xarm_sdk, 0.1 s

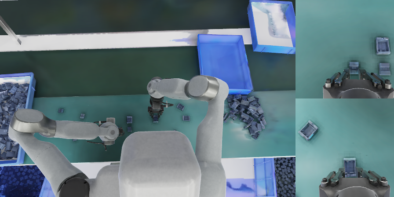R 435 -80 17, -17 -1 -99, -1 100 -1, 28. L 366 159 13, 34 0 -94, 1 -100 0, 23. Camera -16 -14 1302, 41 -2 -91, -3 -100 0
right.set_servo_cartesian([434.9, -79.9, 17.3, -179.4, -9.9, -179.4])
right.set_gripper_position(266)
left.set_servo_cartesian([366.0, 158.8, 13.4, -179.9, -20.2, 0.4])
left.set_gripper_position(218)

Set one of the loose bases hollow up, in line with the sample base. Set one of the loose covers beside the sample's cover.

right.set_servo_cartesian([434.4, -78.4, 13.2, -179.7, -9.9, -179.6])
right.set_gripper_position(0)
left.set_servo_cartesian([365.8, 159.1, 12.1, -179.8, -20.3, 0.4])
left.set_gripper_position(0)
